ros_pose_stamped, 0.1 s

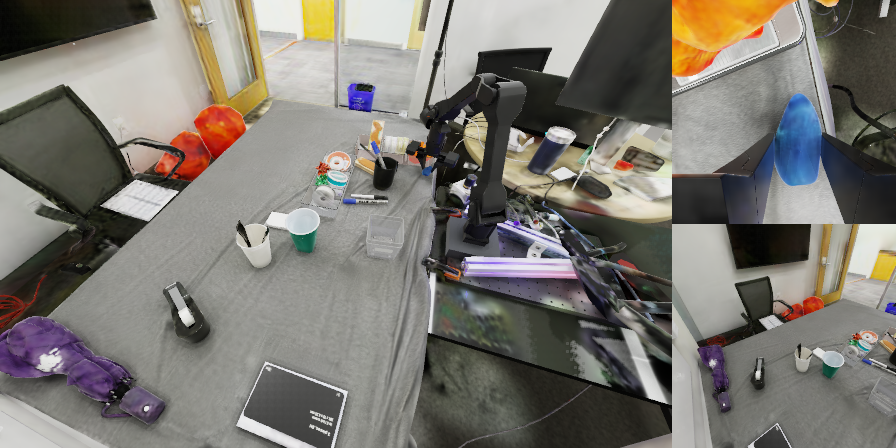R 159 -329 39, -3 -11 -99, -96 27 0, 28. Camera 243 611 667, 20 -64 -74, -95 -30 0
pose: {position: {x: 0.1588, y: -0.3285, z: 0.0395}, orientation: {x: 0.604, y: -0.795, z: 0.035, w: 0.047}}
gripper: {position: 0.0280}

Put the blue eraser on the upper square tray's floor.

pose: {position: {x: 0.1597, y: -0.3280, z: 0.0500}, orientation: {x: 0.602, y: -0.796, z: 0.037, w: 0.047}}
gripper: {position: 0.0221}
